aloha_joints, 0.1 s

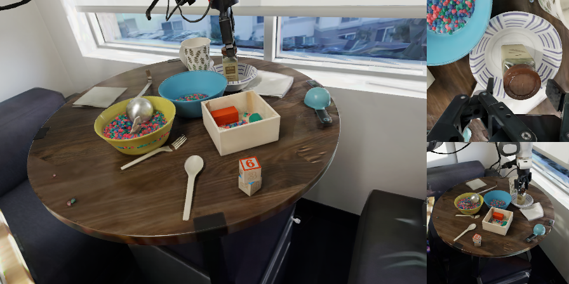R joints 6 44 -15 -63 7 111 42, 774 -67 105, 6 -8 -100, 76 65 0, 68. Camera 237 -578 362, 51 60 -61, 71 -70 -10
[0.102, 0.772, -0.270, -1.105, 0.126, 1.943, 0.728, 0.77]

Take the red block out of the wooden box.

[0.105, 0.713, -0.289, -1.092, 0.129, 1.844, 0.785, 0.77]
